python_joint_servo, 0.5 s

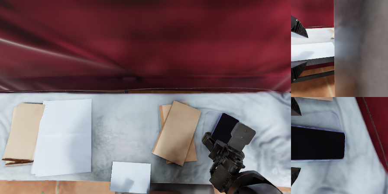R joints 28 -11 20 -102 -43 18 -47, 241 -203 42, 46 -24 -85, -47 -88 -1, 90. L joints 24 34 -71 -69 -48 32 59, 34 152 35, 83 -39 -40, -37 16 -92, 46. Camera 149 46 797, 33 5 -94, 2 -100 -4
right.servo_j([0.485, -0.193, 0.351, -1.774, -0.753, 0.306, -0.823])
right.gripper.move(0.090)
left.servo_j([0.427, 0.593, -1.232, -1.199, -0.842, 0.550, 1.027])
left.gripper.move(0.046)

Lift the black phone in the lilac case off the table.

right.servo_j([0.439, -0.242, 0.414, -1.734, -0.841, 0.247, -0.887])
right.gripper.move(0.089)
left.servo_j([0.384, 0.496, -1.228, -1.002, -0.821, 0.479, 1.106])
left.gripper.move(0.045)
